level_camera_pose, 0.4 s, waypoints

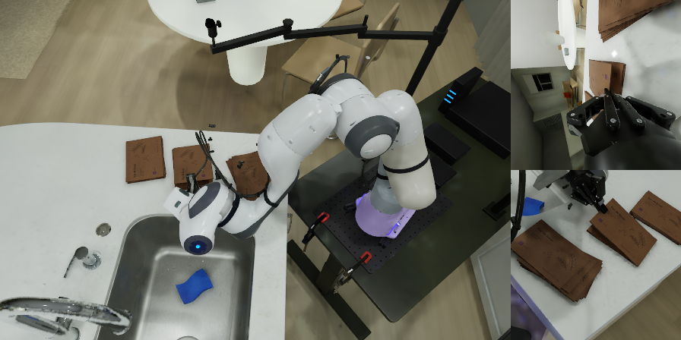R -196 993 602, -19 51 84, 10 86 -50, 5. Camera 1039, 0 84 55, 100 -1 0
R451748400481551584510586450005

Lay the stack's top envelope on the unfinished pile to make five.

R451752401481550585509587451000
